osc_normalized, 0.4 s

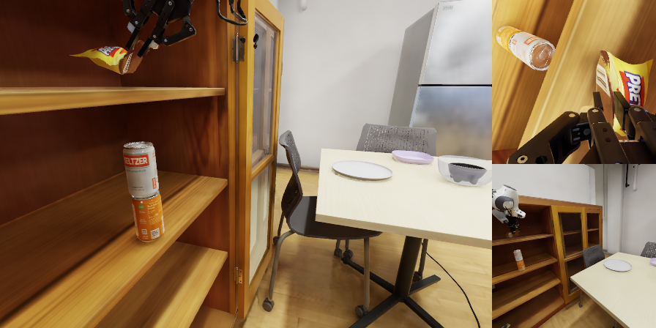R 596 424 453, 23 57 -79, 8 80 60, 17. Camera 100 398 385, 90 -31 -30, -33 -94 0

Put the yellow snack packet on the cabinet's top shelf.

[0.012, 0.028, -0.059, 0.000, 0.000, 0.000, 0.62]
